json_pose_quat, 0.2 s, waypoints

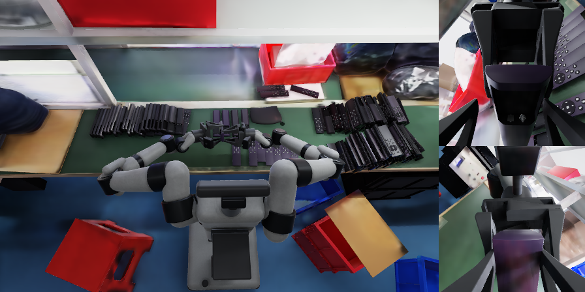R 363 -5 220, 1 100 -1, 62 0 78, 41. L 389 8 208, 26 -95 -18, -61 -1 -79, 64. Camera -184 47 1194, 45 -3 -89, -4 -100 1
{"right": {"position": [0.363, -0.005, 0.220], "rotation": [0.229, -0.237, -0.669, -0.666], "gripper": 0.041}, "left": {"position": [0.389, 0.008, 0.208], "rotation": [0.116, 0.333, -0.694, 0.628], "gripper": 0.064}}

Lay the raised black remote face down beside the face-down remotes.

{"right": {"rotation": [0.229, -0.236, -0.670, -0.666], "gripper": 0.031}, "left": {"position": [0.390, 0.005, 0.203], "rotation": [0.115, 0.334, -0.698, 0.624], "gripper": 0.032}}
